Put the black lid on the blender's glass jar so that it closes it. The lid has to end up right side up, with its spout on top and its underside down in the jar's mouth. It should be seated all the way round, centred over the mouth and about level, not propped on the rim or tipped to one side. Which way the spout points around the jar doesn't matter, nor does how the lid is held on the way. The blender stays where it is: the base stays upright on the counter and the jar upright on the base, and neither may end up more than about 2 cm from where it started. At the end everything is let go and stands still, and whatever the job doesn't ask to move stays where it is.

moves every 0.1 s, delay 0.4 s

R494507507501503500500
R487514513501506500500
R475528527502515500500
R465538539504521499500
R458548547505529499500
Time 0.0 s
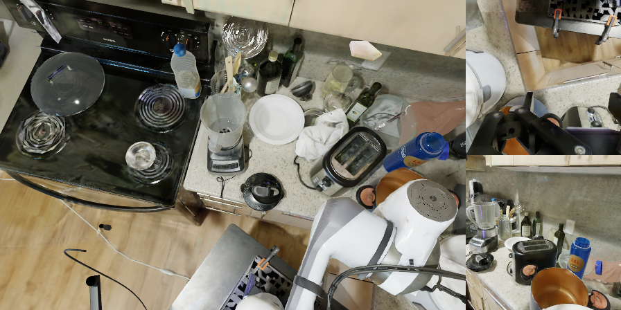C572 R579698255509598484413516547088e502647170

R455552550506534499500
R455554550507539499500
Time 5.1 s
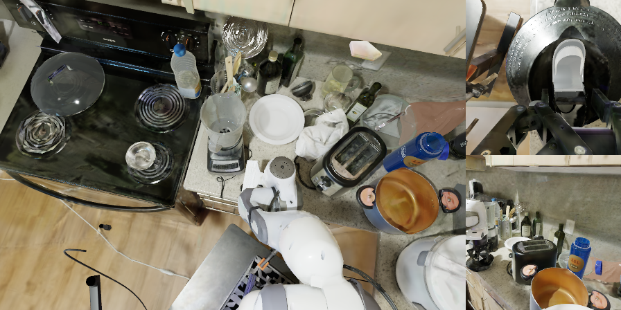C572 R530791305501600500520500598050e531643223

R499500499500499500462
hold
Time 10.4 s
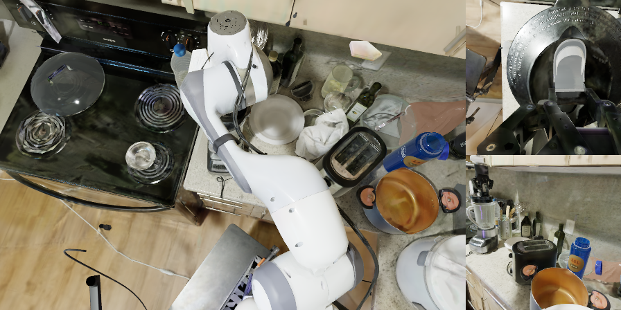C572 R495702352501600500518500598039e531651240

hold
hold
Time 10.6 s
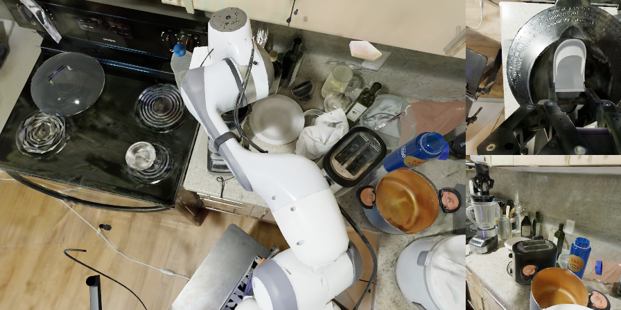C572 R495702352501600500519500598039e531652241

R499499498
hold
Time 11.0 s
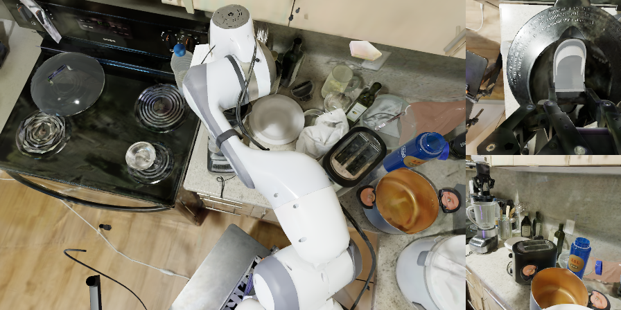C572 R495702353500600499520501598039e531652242

R502500499
R502500499
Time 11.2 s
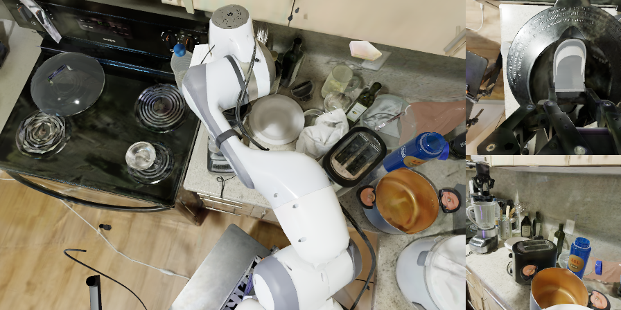C572 R495702353500600499520501598039e531652242

R501506499
R500512498
R500518498
R500522499
R501524501
R502524502
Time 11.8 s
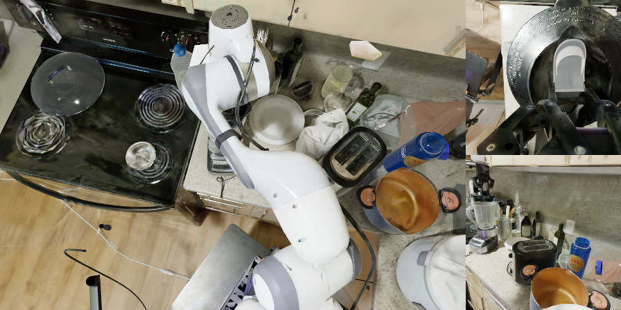C572 R495702353500600499520501598039e531652242

R503521502
R503517502503501500490
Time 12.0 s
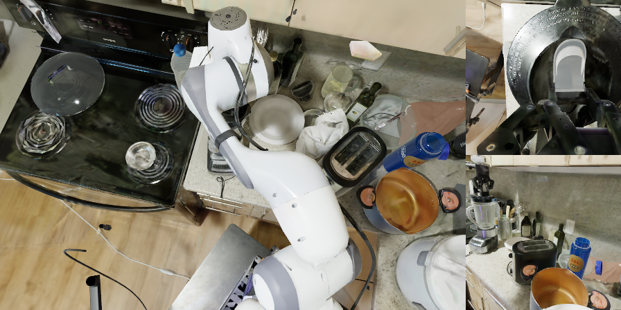C572 R495704352501600498519502598039e531652242

R502512501503501500490
R502509501503501500490
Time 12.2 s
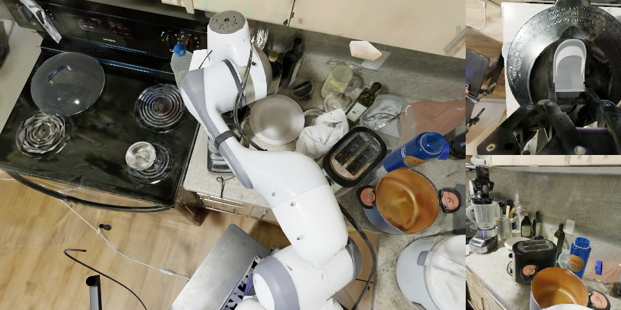C572 R494707352501600497519502598039e531652242

R502506501
R502505501
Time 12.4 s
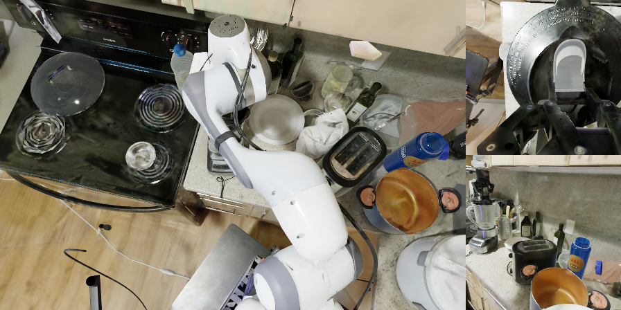C572 R494709352501600497519502598039e532652242

R503504501
R503504501
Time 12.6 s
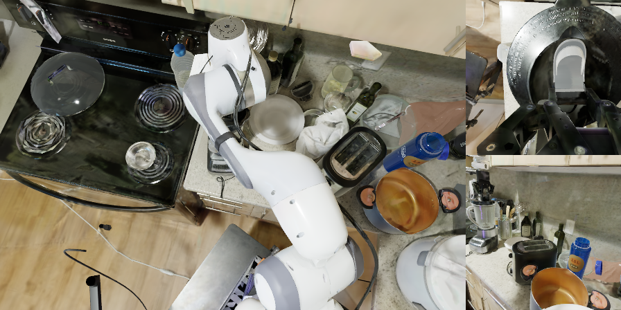C572 R494711352501600498519502598039e532652242

R503504502
R502504500
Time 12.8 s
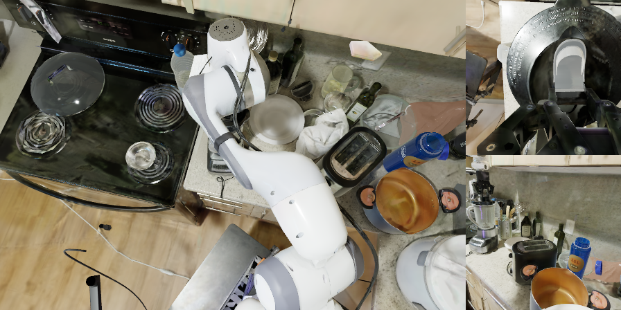C572 R494711352501600498519502598039e532652242

R500503499
R499501498
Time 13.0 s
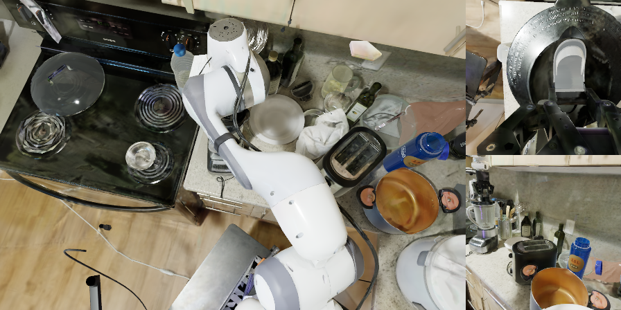C572 R494711352502600498519502598039e532652241

R499501499
hold
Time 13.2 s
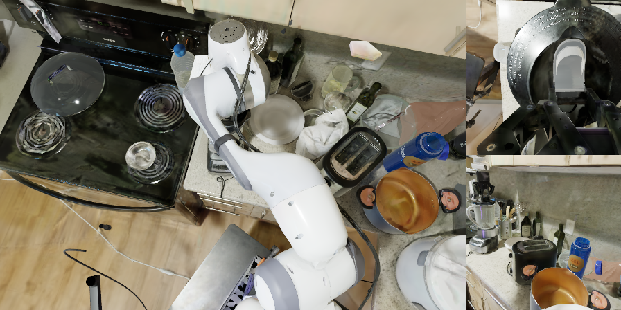C572 R495712353502600499519500598039e532652241

hold
hold
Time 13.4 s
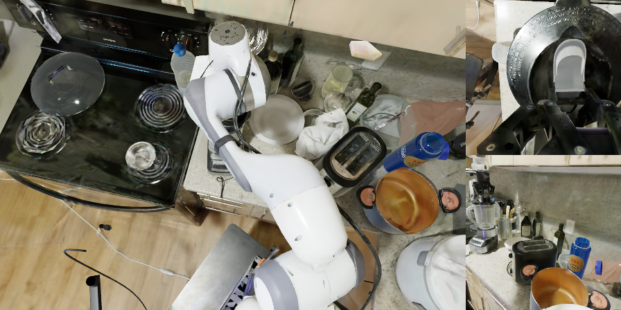C572 R495712353502600500520499598039e531651240

hold
hold
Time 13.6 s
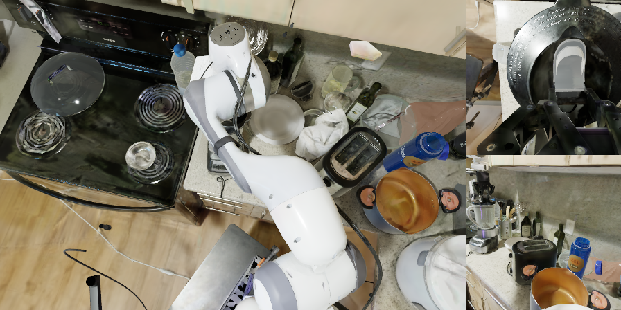C572 R495712352502600500521499598039e531651239

hold
hold
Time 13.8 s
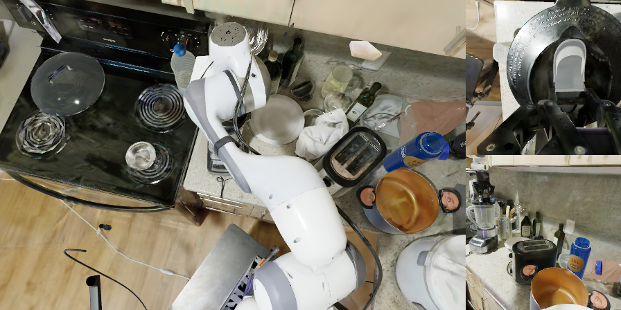C572 R495712352502600500521499598039e531651239

hold
R499501500500499501519
R499501500500499501519
R499501501500499501519
R500500501500500500512
hold
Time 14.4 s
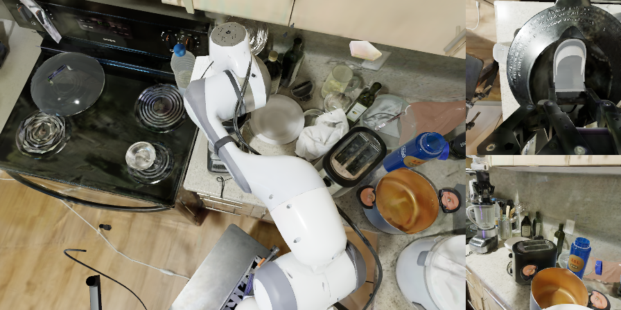C572 R495712352501600500520499598039e531651239

hold
hold
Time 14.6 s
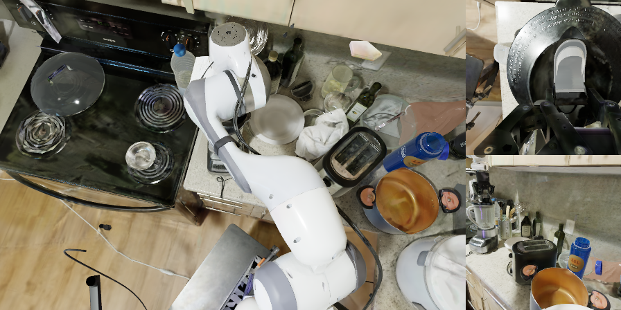C572 R495712352501600500520500598054e531651239

hold
hold
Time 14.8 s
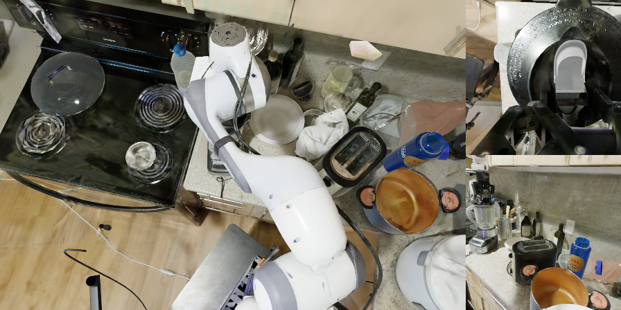C572 R495712352501600500520500598058e531651239

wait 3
R500486501
R500473501
R500453499
R500439495
R502441482498499500521
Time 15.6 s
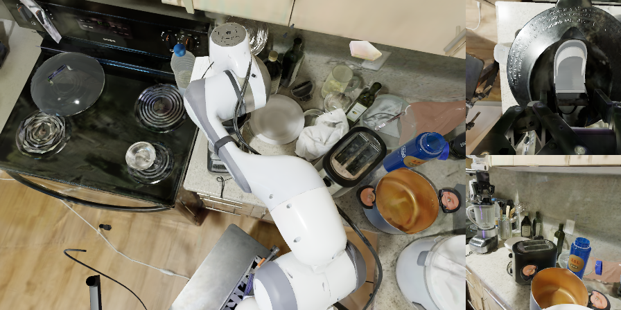C572 R495712352501600500520500598058e531651239

R505450471498499500521
R506467468497499500528
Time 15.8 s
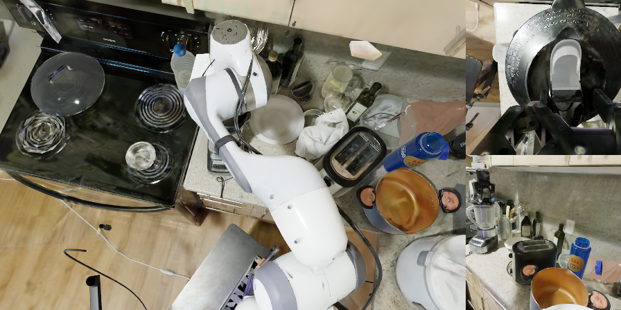C572 R495709353500600502520498598058e531651239

R507477466497499499519
R506487473497499498510
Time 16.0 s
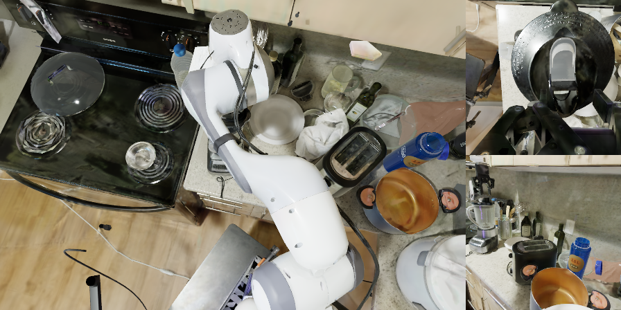C572 R495700352500600502521498598059e530651239

R505495479497499498500
R504501484497499498500
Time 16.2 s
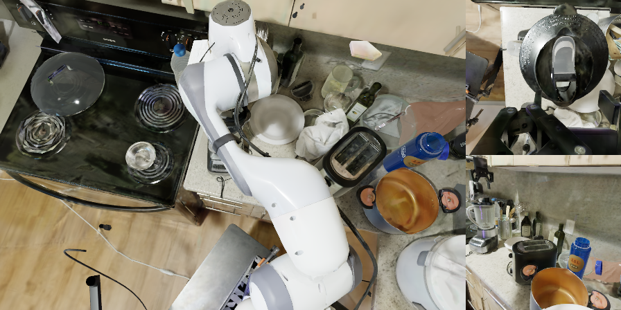C572 R495693350499600502521498598073e529650238

R504503486497499498500
R504503487497499498500
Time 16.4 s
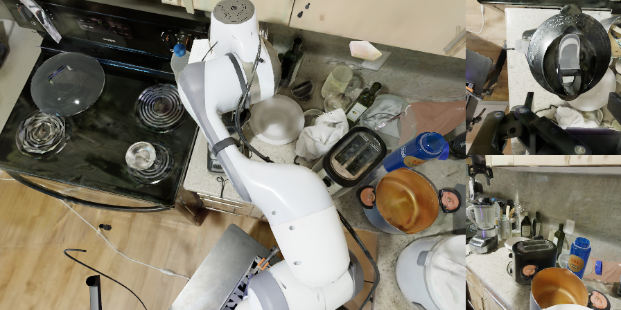C572 R496689347499600502520498598087e528648236

R504501487497500498500
R503500489
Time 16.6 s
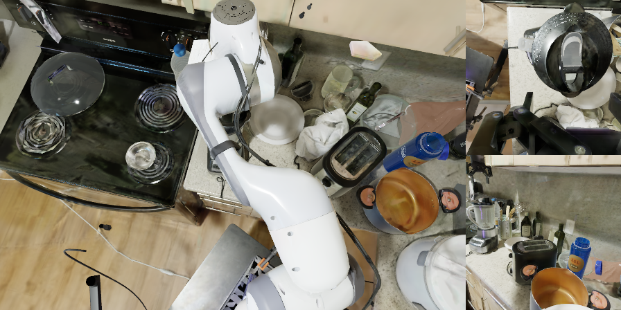C572 R496688346499600502520498598088e528648234

R502499492
R501499495
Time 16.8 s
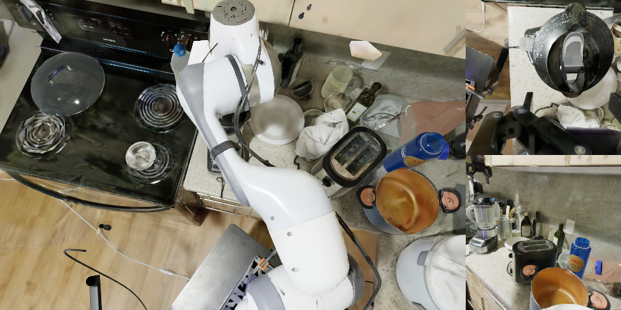C572 R496688345499600502520498598088e528648234

R500500498
hold
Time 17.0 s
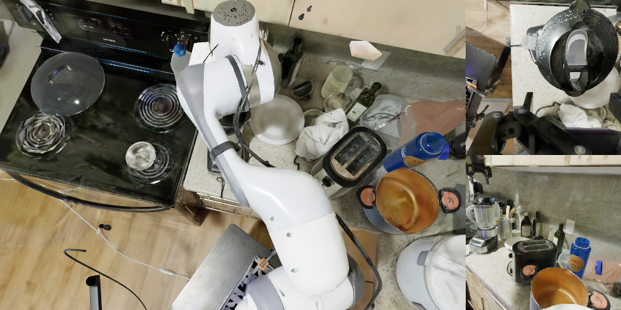C572 R497688344500600501520499598088e528647233

hold
hold
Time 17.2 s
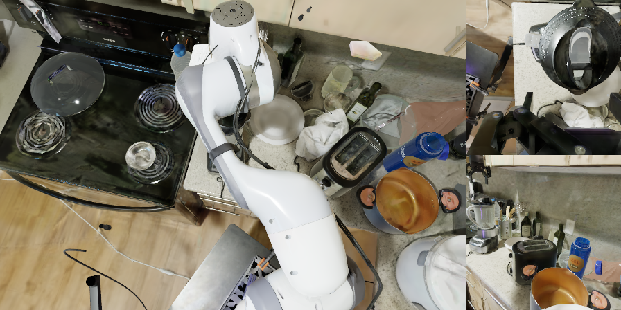C572 R497688343501600500520500598088e527647233

hold
hold
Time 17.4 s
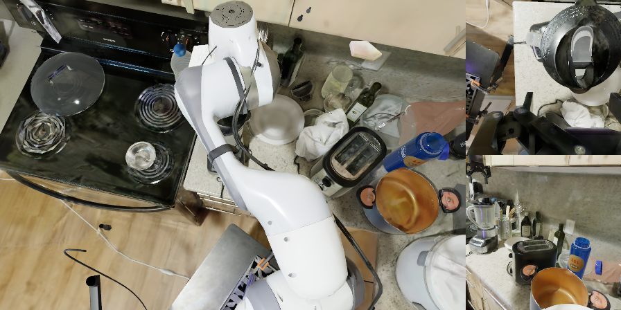C572 R497688342501600500520500598088e527647232

hold
hold
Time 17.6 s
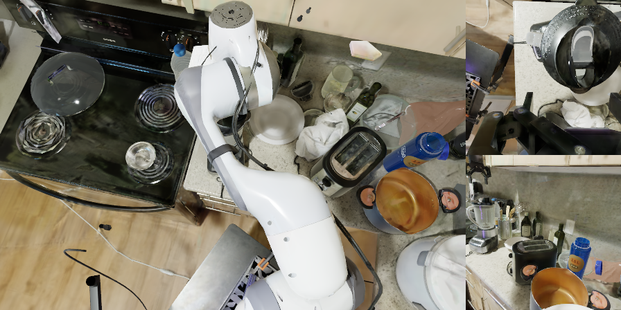C572 R497688342501600500520500598088e527647232

hold
hold
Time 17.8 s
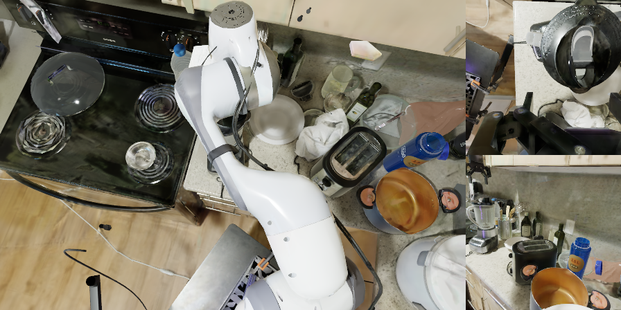C572 R497688342501600500520500598088e527647232

hold
hold
